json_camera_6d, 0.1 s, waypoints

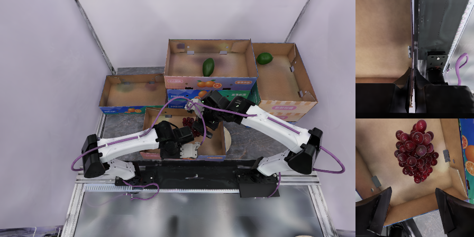R 127 34 823, -42 22 88, 38 -84 39, 84. L -52 172 831, 10 48 87, -4 88 -48, 3. Camera 955, -5 -49 -87
{"right": {"position": [0.127, 0.034, 0.823], "rotation": [-0.826, -0.495, -0.270, 0.378, -0.841, 0.387], "gripper": 0.084}, "left": {"position": [-0.052, 0.172, 0.831], "rotation": [0.995, -0.013, -0.104, -0.038, 0.878, -0.477], "gripper": 0.003}}

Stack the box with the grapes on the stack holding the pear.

{"right": {"position": [0.126, 0.046, 0.809], "rotation": [-0.754, -0.467, -0.462, 0.263, -0.859, 0.439], "gripper": 0.085}, "left": {"position": [-0.052, 0.172, 0.831], "rotation": [0.994, -0.011, -0.110, -0.043, 0.878, -0.477], "gripper": 0.000}}
